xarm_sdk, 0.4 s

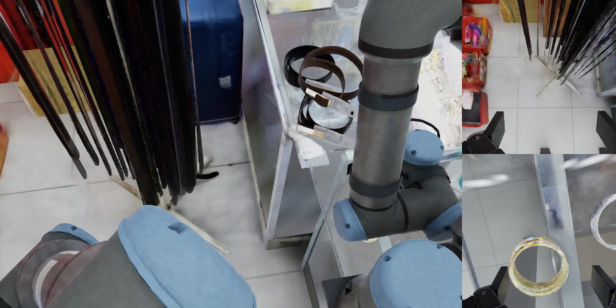R 249 -429 50, 1 0 -100, -17 -98 0, 80. L 377 370 608, 47 -2 -88, 0 -100 2, 88. Camera -152 -15 1032, 54 -9 -83, -16 -99 0
right.set_servo_cartesian([249.0, -429.4, 49.8, -179.8, -0.3, -9.9])
right.set_gripper_position(773)
left.set_servo_cartesian([376.7, 370.3, 608.4, 178.8, -28.0, 0.5])
left.set_gripper_position(850)

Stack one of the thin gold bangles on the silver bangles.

right.set_servo_cartesian([244.9, -420.4, 35.8, -179.9, -0.2, -10.0])
right.set_gripper_position(775)
